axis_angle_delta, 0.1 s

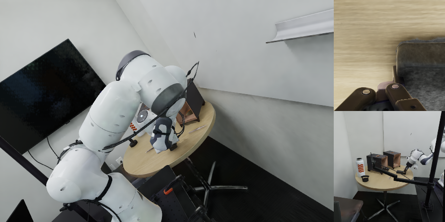R 426 -249 23, 47 -9 -88, 18 98 0, 43. Camera -583 -255 579, 94 -8 -34, -26 -80 -54

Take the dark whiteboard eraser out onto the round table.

position: -0.1 0.0 0.0; rotation: 0.77 -0.59 -0.25 0.1; gripper: 0.9
